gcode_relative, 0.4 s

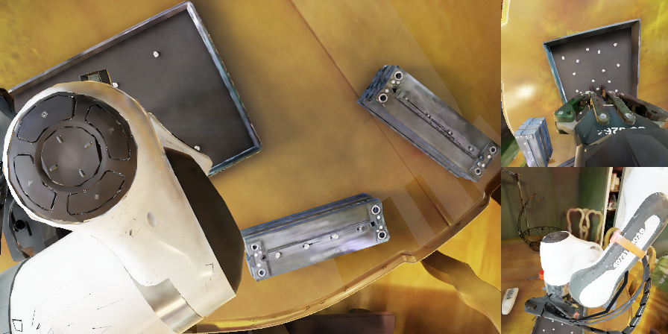R 558 275 32, 0 2 -100, 96 28 0, 22. Camera 583 223 681, -9 -15 -98, 2 -99 15

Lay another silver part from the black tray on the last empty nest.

G91 G1 X-0.4 Y-0.6 Z-0.8 A0.0 B0.0 C0.0 S21.5
